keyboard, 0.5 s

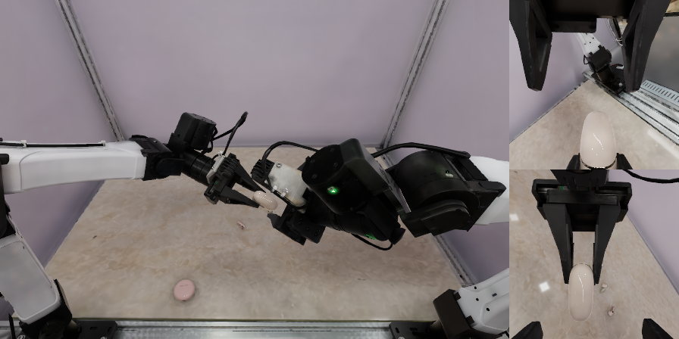R 49 334 319, -52 53 66, 47 -47 75, 71. L 0 371 359, 87 23 -43, -49 42 -77, 23. Camera 642, -1 64 77, 100 1 0

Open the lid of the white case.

L> r1 x6
